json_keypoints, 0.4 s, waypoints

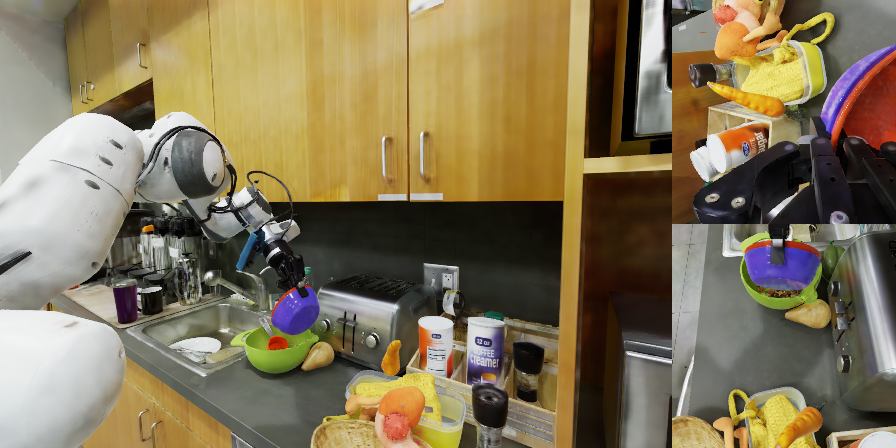R 616 60 234, -24 -70 -67, 23 63 -74, 7. Camera -91 -391 489, 89 44 -9, 44 -90 -3
{"arm": {"points": [645.1, 143.7, 314.5, 612.8, 51.6, 243.4, 619.0, 68.5, 223.7]}}

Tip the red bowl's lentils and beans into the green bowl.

{"arm": {"points": [617.2, 86.8, 326.7, 577.7, 30.3, 228.0, 587.4, 44.6, 217.9]}}
